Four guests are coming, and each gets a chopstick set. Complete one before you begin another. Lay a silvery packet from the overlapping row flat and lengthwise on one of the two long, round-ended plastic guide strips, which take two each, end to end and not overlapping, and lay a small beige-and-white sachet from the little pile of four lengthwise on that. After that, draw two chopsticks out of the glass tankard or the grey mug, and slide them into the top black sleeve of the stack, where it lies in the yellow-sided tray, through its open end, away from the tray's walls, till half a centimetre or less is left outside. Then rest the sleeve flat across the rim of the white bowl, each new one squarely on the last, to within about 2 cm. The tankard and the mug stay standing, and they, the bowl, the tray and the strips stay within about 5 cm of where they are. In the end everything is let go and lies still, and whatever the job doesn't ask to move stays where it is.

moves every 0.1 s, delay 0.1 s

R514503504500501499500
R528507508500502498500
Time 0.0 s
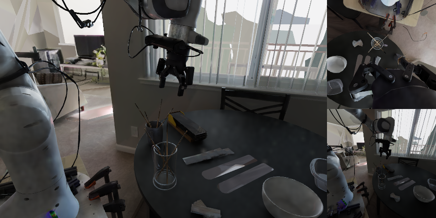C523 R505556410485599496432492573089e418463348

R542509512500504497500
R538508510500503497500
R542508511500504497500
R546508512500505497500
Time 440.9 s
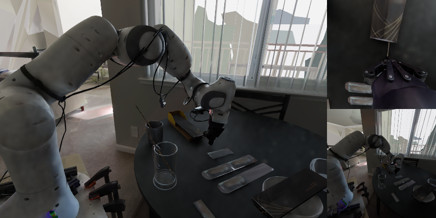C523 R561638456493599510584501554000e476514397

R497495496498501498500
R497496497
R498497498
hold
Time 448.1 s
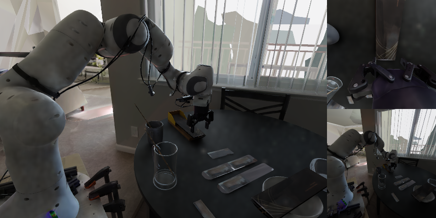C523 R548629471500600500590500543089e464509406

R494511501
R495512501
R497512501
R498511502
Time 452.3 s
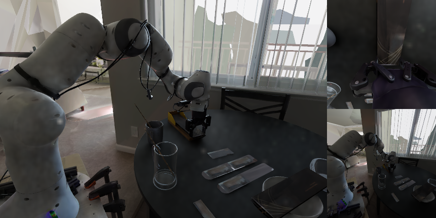C523 R546635471501600500591499542078e464510407

R502439491
R502429480498503502490
R502426471497506502490
R502445458497510501490
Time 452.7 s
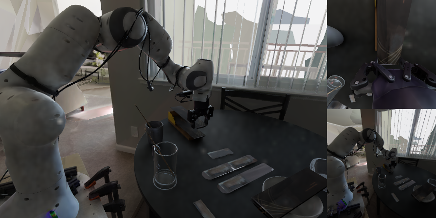C523 R548620471501600503591498541078e462503404

R502465450496514501490
R502482444496517501490
R499493457496514501490
R501495458497515501490
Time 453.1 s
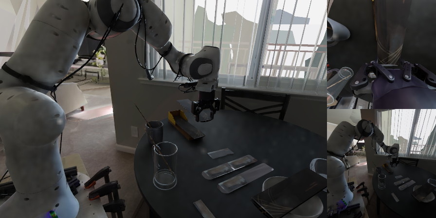C523 R551608459500600502595499531078e459494398

R503494458498516500490
R506493453498518500490
R505493463499515499490
R506493462500515499490
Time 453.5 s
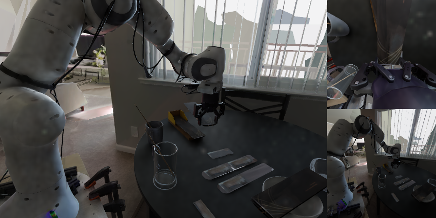C523 R552607447499600500598501518078e458490394

R506493461500517499490
R507493456500519499490
R506493465500515499490
R506493464500515499490
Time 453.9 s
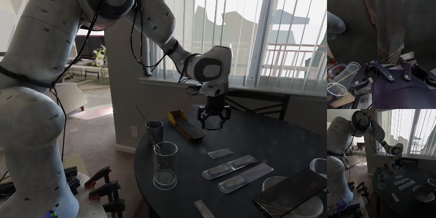C523 R554606436499600500600501504078e458487390

R507493462500516499490
R508493456500519499490
R507494466500515499490
R507494464500515499490
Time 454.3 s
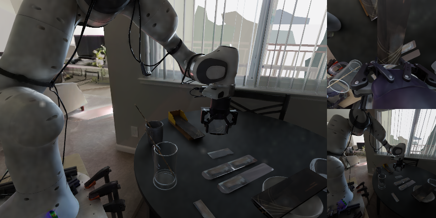C523 R556605424499600500599501490078e458484387

R508494463500517499490
R509494457500519498490
R508494466500515498490
R508494465500515499490
